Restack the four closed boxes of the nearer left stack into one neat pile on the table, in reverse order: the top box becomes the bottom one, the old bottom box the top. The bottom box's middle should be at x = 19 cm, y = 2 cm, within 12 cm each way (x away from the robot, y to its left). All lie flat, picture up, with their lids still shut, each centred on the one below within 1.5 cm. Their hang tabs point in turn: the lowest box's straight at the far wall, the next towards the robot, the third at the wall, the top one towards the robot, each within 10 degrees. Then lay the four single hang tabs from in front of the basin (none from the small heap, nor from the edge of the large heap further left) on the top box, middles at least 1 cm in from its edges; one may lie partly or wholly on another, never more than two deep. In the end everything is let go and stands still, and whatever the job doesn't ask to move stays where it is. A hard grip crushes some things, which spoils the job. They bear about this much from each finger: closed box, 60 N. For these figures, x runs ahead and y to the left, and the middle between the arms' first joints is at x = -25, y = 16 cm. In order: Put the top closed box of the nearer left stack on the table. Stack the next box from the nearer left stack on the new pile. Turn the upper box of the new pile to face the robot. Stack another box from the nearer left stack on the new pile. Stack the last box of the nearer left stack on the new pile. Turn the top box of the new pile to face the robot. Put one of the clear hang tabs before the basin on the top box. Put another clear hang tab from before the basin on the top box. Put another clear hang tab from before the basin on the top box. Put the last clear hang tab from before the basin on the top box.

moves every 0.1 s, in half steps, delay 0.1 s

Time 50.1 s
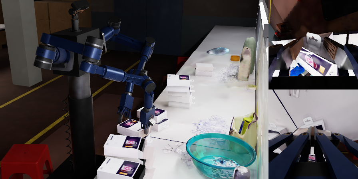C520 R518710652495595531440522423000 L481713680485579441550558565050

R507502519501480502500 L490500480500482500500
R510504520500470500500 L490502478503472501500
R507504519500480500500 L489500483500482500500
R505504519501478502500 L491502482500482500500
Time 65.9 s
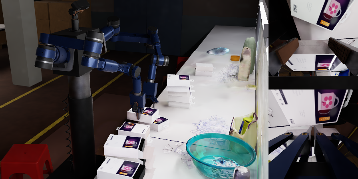C520 R506699677505595530409492541000 L520703708487595471591500459070

R490496478500498500500 L483496470
R490496480 L484496470500496500500
R490498480502498499500 L484496470
R492498477 L482496468
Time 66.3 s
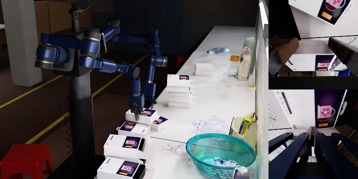C520 R504698672504595530409492540000 L517703703488595471592500461070

R490498478500498500500 L484498470
R490498478 L484498470501496502500
R490500478502498499500 L482498468
R490500478 L482498468
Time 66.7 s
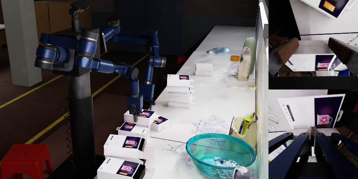C520 R502698666504595530408492538000 L515702698488595471592500462070

R490500478 L483498470
R490500478502498499500 L484500470498496501500
R490500480 L484500470
R490500478 L483500470
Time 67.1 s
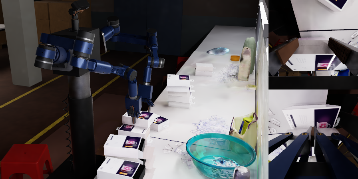C520 R500699661504595531408492537000 L512703693488595471593500463070

R488502479502498499500 L484500470
R489502481 L483500470
R490502478 L483502470500498500500
R490502478 L483502470
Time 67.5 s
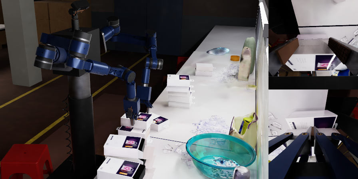C520 R498699656504595531407492536000 L510703688489595471593500464070

R490502480 L483502470
R490504480502498499500 L484502470500498500500
R488504479 L483502470
R488504479 L483502470
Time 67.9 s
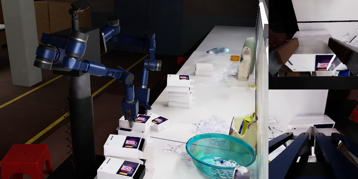C520 R495700651504595531407492536000 L507704683489595471593500464070

R494506489 L489504481
R498508501 L495506491
R500506504 L497506497
R499504503 L497504499
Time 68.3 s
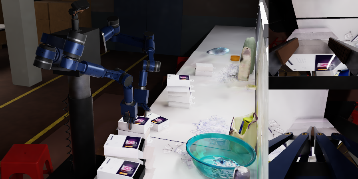C520 R494701649504595531407492536000 L507705681489595471593500464070

R497504497 L501504504
R495504493 L503504508
R495502491 L502502512
R494500489 L503500514
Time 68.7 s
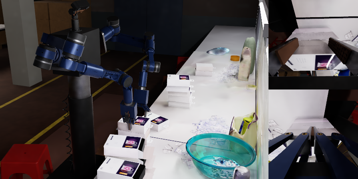C520 R494702649504594533407492535000 L506705682489595470594500465070

R495492487 L503492514
R495482487 L507482512
R497478491 L505476509
R500474494 L504474505
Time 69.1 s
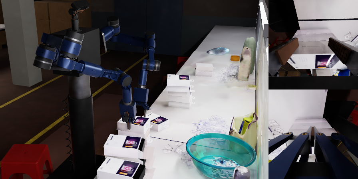C520 R493699647504594533407492535000 L506703684488595470593500464070

R500474496 L503474503
R500474496 L501474502
R500474500502502499500 L501474502503502501500
R503474503503506497500 L503474503503504503500
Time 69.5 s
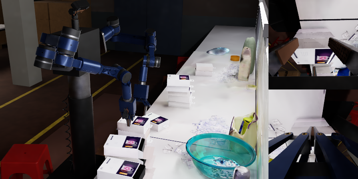C520 R493693647505594534407492535000 L506697685487595471593501463070

R505476507505510496500 L507476506505508502500
R506478511507512495500 L510478509508512504500
R505488507505508496500 L506486504505506502500
L502496499
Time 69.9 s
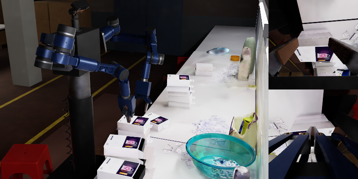C520 R493689648509593537409493541000 L508693687484596475591504458070

hold
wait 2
L506502504500502500500
L522510513504504499500
L543520529508508497500
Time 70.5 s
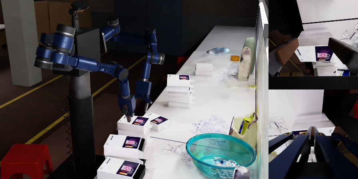C520 R493689648509593537409493541000 L510694688484596477590504457070

L561530544508510499500
L575538560511512500500
L583542574513514500500
L583544587513516501500
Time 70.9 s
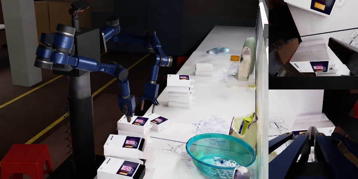C520 R493689648509592537409493541000 L524701700483598486585507447070

L582544595515516505500
L576542602515516507500
L566540604512516508500
L556536599510514509500
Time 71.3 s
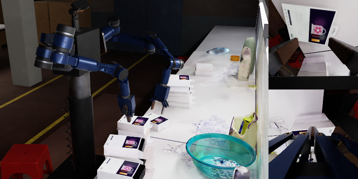C520 R493689648509592537409493541000 L540710721477597499575517437070

L545528592510512509500
L533522577507510508500
L523516557505506507500
L515510535502504506500
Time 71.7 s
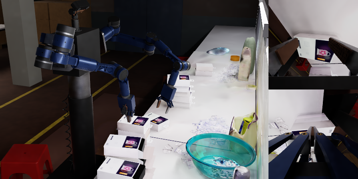C520 R493689648509592537409493541000 L547715737472596507569525432070

L505504513
hold
hold
hold
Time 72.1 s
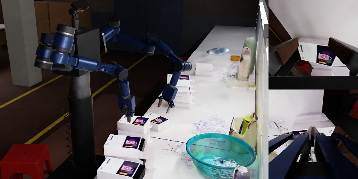C520 R493689648509592537409493542000 L548715739471595507568526432070

hold
R503498503
R509498512497504499500
R516496526497508499500
R523492540499508496500
R530490553498510494500
R532488565498512494500
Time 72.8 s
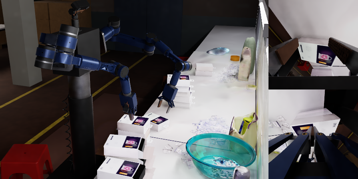C520 R499688656514593534413496549000 L548715739471595507568526432070

R534482575500512494500
R533478584503512490500
R531474589505512490500
R526472593505512492500
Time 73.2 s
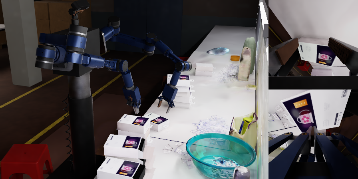C520 R506683672524591533419500559000 L548715739471595507568526432070

R519470593507512491500
R514470589510510492500
R508472580508508493500
R504476569506506493500
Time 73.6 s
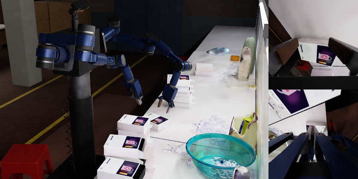C520 R510677691532587536425500566000 L548715739471595507568526432070

R499482554507504495500
R498490530
R500498511
hold
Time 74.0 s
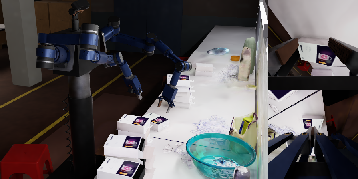C520 R510675698535586538427500568000 L548715739471595507568526432070

hold
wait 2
R508514505502500499500
R532552518506502498500
R547602529508504499500
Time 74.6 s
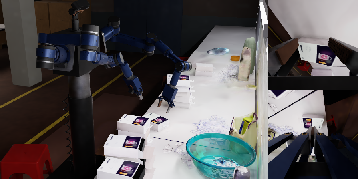C520 R514679699536584539427500568000 L548715739471595507568526432070

R540642539508506499500
R520656542506504500500
R497640537505500502500
R489592523
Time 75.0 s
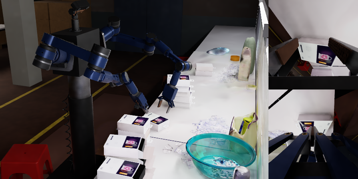C520 R520708707538582543429497570000 L548715739471595507568526432070

R491538510
R497508503
hold
hold
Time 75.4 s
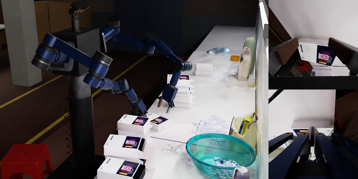C520 R519713708538582543429496570000 L548715739471595507568526432070

hold
R500510500 L500510500
R500520500 L500520500
R500526500 L500524500
R498526501 L499524498
R499526503 L497526499
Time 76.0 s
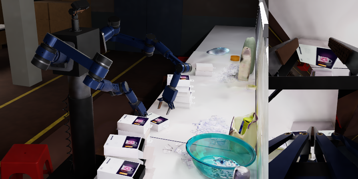C520 R519717708538582543429496570000 L549719739470595507568526432070

R501524502 L497526499
R501524502 L497524499
R503526501 L497524499
R501516502 L497514499
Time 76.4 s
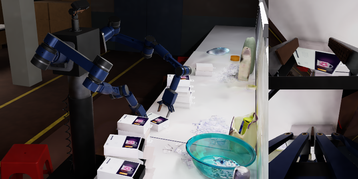C520 R520723708538582543429496570000 L548725739470595507568526432070

R501512502 L497514497
R501516504 L497518497
R501514504 L495514498
R504512505 L494512496
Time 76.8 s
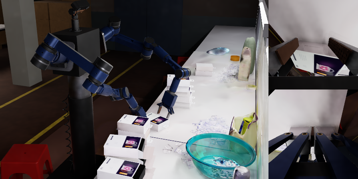C520 R520725709538582543429496570000 L548727739470595507568526432070

R507512506 L493512494
R505512507 L491512493
R502508506 L494508496
R504502505 L496502495
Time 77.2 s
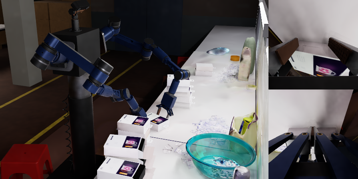C520 R521727710538582543429496570000 L546730737470595507568526432070

R507500506 L493500494
R507498508 L493500492
R507498508 L493500494
R504498505 L494500496
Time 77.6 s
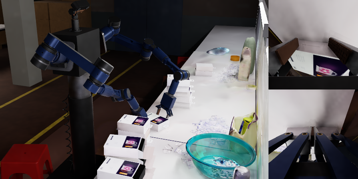C520 R522728711538582543429496570000 L546730737470595507568526432070

R504498505 L497498497
R504496505 L496498495
R504496505 L496498495
R503498503 L496500495
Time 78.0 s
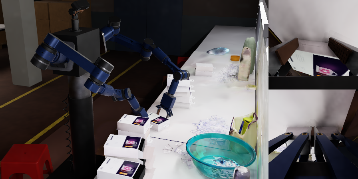C520 R523728711537583542429496571000 L546730737471595507569526432070

R503494503 L496496495
R503490503 L494492496
R501486504 L495486498
R501482502 L497482497
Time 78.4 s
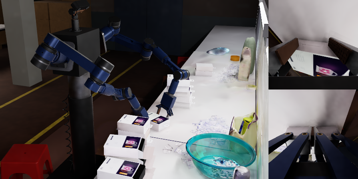C520 R523726711537583542429496570000 L546728737471596508569526432070

R501486502 L497490497
R503494501 L497498497
L496498495
L496498495
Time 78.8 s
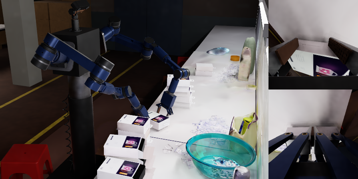C520 R523725711537583542429496571000 L547727737471596508569526432070

L497500497
L495500498
L494500496
L497500497
L497500497
L495500498
L495500498
L497500497
L496500495
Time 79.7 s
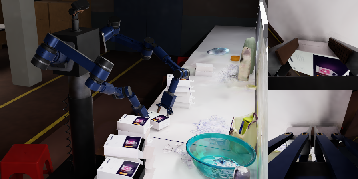C520 R523725711537583542429496571000 L546727737471596508569526432070

R497488497 L491488493
R491478493 L485478488
R492476490 L486476486500498500500
R492476490498498501500 L486476486
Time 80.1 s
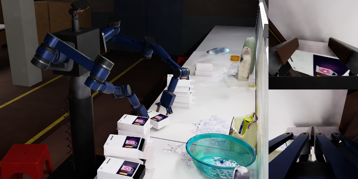C520 R522722710537583542429496570000 L545724736471596508569526433070

R492474490 L486476486
R493474492499498503500 L486476486
R492474490 L484476487500498500500
R494472489 L484476487
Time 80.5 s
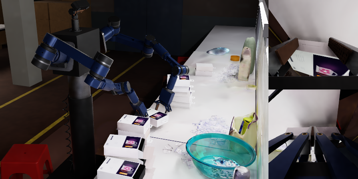C520 R520717707535584541428496570000 L543719733472596508570526433070

R491476488498498501500 L486476486500498500500
R491476488 L486476484
R493474488498498501500 L484478485500496500500
R493476488498496501500 L484478485
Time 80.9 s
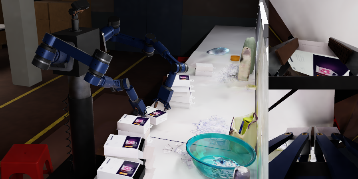C520 R518712705534585540428496569000 L540714731472596508571526434070

R491476488498496501500 L484478485
R491476486499498503500 L483478483500496500500
R491476488499496503500 L483478483
R493478488 L484478485500494500500
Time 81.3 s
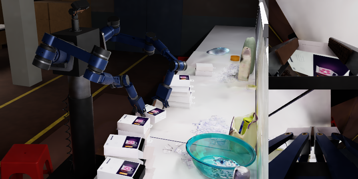C520 R515707702531586540426495567000 L537710728472596507572526435070

R493478486498496501500 L483478483500494500500
R493478486496494501500 L483478483
R493476486 L481478484500494500500
R491476486498496501500 L480480482500492500500
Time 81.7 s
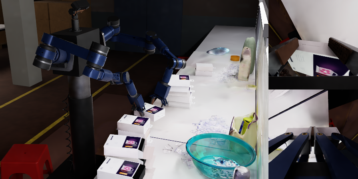C520 R513703698529587539424496565000 L534705726472596507574526438070

R492478484499494503500 L480480482500492500500
R492478484499492503500 L480480482500492500500
R492480484498494501500 L480480482500492500500
R493480486498494501500 L480482482500492500500
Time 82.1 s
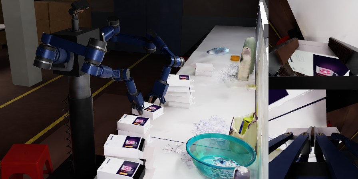C520 R511699694525589539421495562000 L531701723472596506577526441070

R492480484496492501500 L480482482501492502500
R494480483496492501500 L478482480501490502500
R494480483498490501500 L478482480500490500500
R494482483498490501500 L479484482498488501500
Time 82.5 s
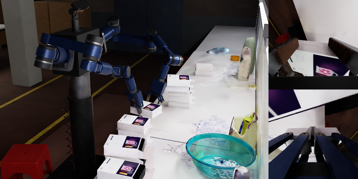C520 R509695690521590538417496556000 L527698720471596504580526446070

R493482481498490501500 L478484480498488501500
R494482483498490501500 L480484480500488500500
R495484481498488501500 L477484479500486500500
R495484481498488501500 L475486479500486500500
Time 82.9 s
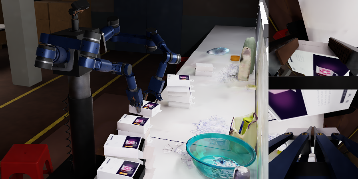C520 R507692686517591538413496549000 L523695717471596501584526453070

R496484482499488503500 L477486479500486500500
R496486482499486503500 L477486479498484501500
R498486482498486501500 L475488479498484501500
R496486482498486501500 L477488479500484500500
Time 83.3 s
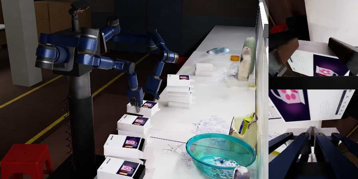C520 R506689681512592538408496539000 L519692714471596498589526462070

R496488484498484501500 L476488477500482500500
R498488484498482501500 L475488477498480501500
R498490484498482501500 L475490477498480501500
R500490483498482501500 L476492477500480500500
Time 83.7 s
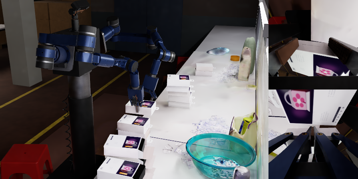C520 R505687677506593537404496527000 L514690711472596494593526474070

R499492485498482501500 L476492477500480500500
R499492485498482501500 L476492477498480501500
R501492487500480500500 L476492477498478501500
R502494489500480500500 L476494477498478501500
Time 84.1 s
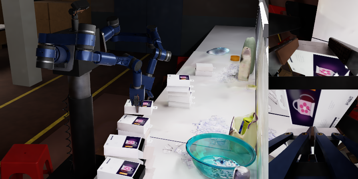C520 R505685673500593536401496512000 L508689707473596490596526489070

R502494489498480501500 L477494479498480501500
R502496489498478501500 L476494477500478500500
R503496490500478500500 L476496477499478498500
R501496491500478500500 L477496479497478499500
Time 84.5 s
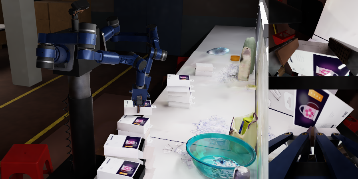C520 R506684669495594534400496494000 L503688704475596485596526506070

R502498493498478501500 L477496479498478501500
R504498494498476501500 L477498479498476501500
R504498494500476500500 L479498478497476499500
R503500497500476500500 L480498480497478499500
